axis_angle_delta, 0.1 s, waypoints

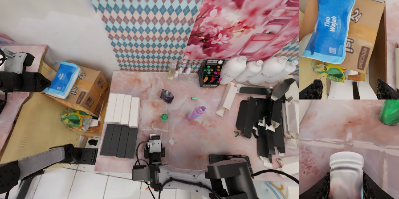R 97 -8 16, 81 9 -58, 11 -99 0, 34. L 273 441 301, 46 -1 -89, -1 -100 0, 59. Camera 50 -2 712, 37 3 -93, 4 -100 -2

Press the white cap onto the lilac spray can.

right position: 0.0 -1.0 1.0; rotation: -0.50 0.68 -0.54 5.1; gripper: 0.0
left position: 0.0 0.0 0.0; rotation: 0.92 -0.33 0.23 0.4; gripper: 6.0
